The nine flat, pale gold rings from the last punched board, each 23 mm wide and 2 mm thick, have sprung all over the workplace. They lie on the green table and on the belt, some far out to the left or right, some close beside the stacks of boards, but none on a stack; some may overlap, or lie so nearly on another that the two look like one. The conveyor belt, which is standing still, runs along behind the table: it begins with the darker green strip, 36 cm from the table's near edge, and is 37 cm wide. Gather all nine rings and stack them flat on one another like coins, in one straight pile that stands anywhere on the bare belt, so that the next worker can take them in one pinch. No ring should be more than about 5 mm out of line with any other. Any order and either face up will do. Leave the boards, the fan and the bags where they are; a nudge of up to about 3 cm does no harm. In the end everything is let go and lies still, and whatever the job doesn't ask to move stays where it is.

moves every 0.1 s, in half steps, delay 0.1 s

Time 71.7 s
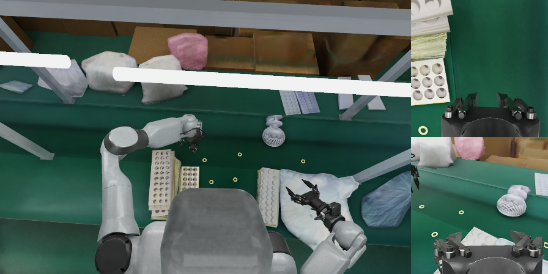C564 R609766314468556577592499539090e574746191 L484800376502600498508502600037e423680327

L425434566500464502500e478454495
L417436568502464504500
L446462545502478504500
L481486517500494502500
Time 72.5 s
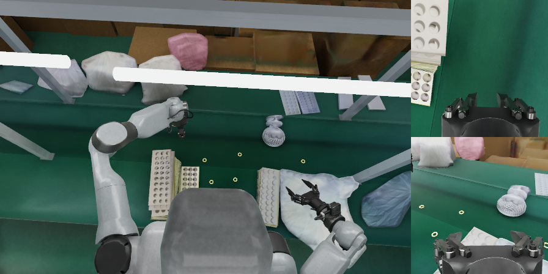C564 R609766314468556577592499539090e574746191 L471789388501600499487501599037e417673325

hold
L478506503e488500497
L420520508502496502500e465496488
L336538508502488506500e433492475
L265550495502484508500e406488461
L224558469502480508500e391486447
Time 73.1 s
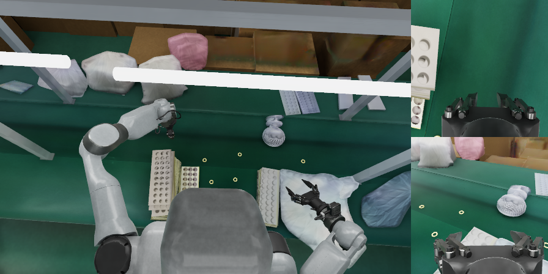C564 R609766314468556577592499539090e574746191 L443795389499600501481499598037e406672320

L202562432500478506500e385486434
L204564392498476502500e388490421
L227562361496474500500e396494415
L266556343496474498500e410498414
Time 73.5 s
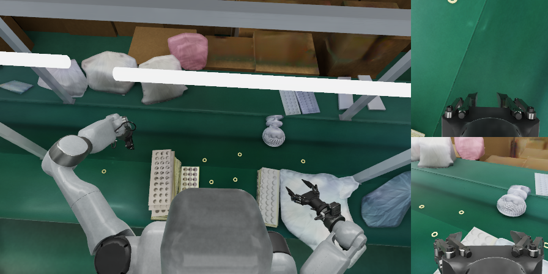C564 R609766314468556577592499539090e574746191 L384808371497600501465498594037e385670306

L320546349498476496500e426500422
L374534372498480496500e447500437
L434520419498488496500e470502461
L478508469e489500485
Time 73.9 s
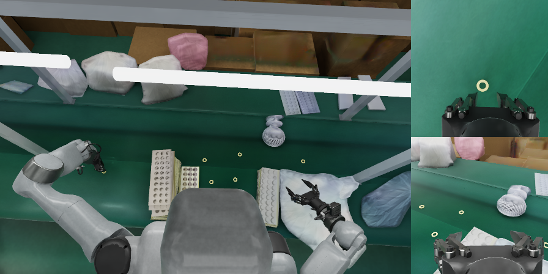C564 R609766314468556577592499539090e574746191 L355815345499600499453501588037e373670294

hold
L504500502
L504500502
L504500502
L504500502
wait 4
L502504502500500500495
L502510502500500500495
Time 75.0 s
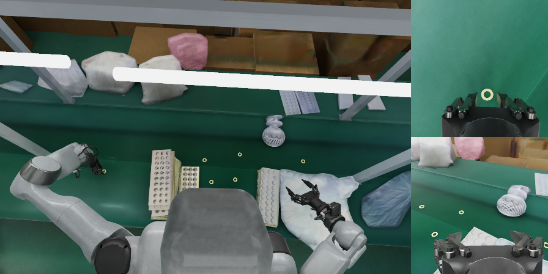C564 R609766314468556577592499539090e574746191 L356816345500600499452501588036e372670293

L502516500
L498516500
L498510502
L496502502
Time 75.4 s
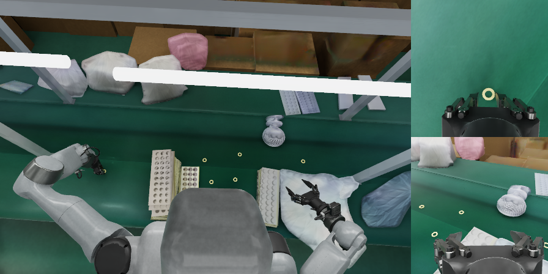C564 R609766314468556577592499539090e574746191 L356818345500600499453501588033e373672294

L498502500
L498502500
hold
L498500500500500500483
L498500500500500500483
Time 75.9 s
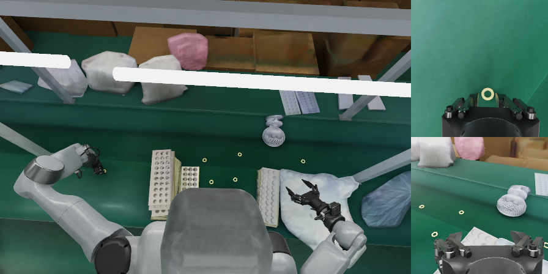C564 R609766314468556577592499539090e574746191 L356818345500600499453501588028e373672294

L498502500500500500488
L498500500500500500494
L498500500500500500494
L498500500500500500494
L498490500500500500505
L498478500
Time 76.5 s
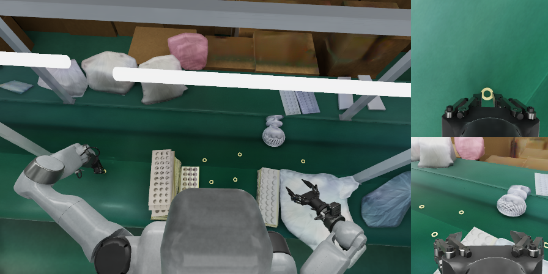C564 R609766314468556577592499539090e574746191 L356818345500600499453501588021e373671294

L519456525500514500500
L540444548500528500500
L555434569502536500500
L553434567500536500500
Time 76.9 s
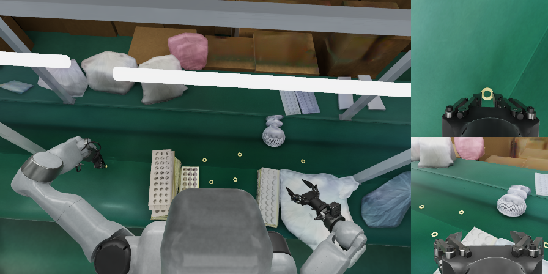C564 R609766314468556577592499539090e574746191 L363807354500600500468500595021e376666297

L549436564498534500500
L547434568500534502500
L546432572502532502500
L547432570502534500500
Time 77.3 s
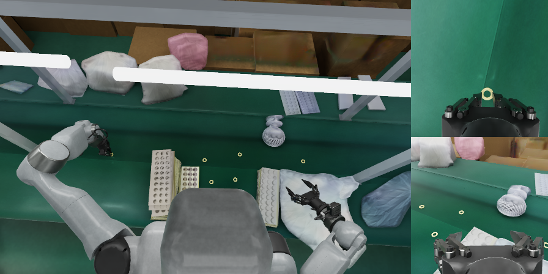C564 R609766314468556577592499539090e574746191 L373795367500600499492501600021e383659303

L545432570502534500500
L546432572502534502500
L548432574502534502500
L548432572500532502500
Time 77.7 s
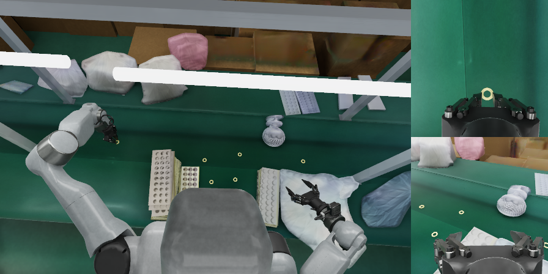C564 R609766314468556577592499539090e574746191 L384782381500600499517501598021e391656309

L544432572500532502500
L544434572502534500500
L522460545502518500500
L501484518
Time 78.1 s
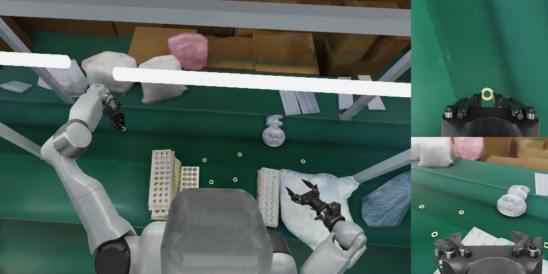C564 R609766314468556577592499539090e574746191 L393770394500600500537500593021e398655314

L492500498
L496500498
L496500498
L496500498
L496500498
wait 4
L510506502e504500502
